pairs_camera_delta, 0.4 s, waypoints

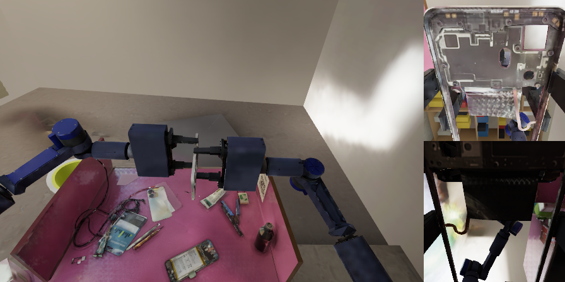R -31 57 499, -100 -4 -2, -4 80 60, 76. L -50 32 530, 100 4 3, 5 -80 -59, 75. Base. Camera 710, 3 -81 -59

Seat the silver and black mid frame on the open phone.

R: rotation rx=-0.2 ry=-0.1 rz=-0.3 grip=-11 | L: position x=+0 y=+0 z=+0 rotation rx=+0.0 ry=+0.0 rz=+0.1 grip=-8 | base forward=+0 left=+0 turn_left=+0.1
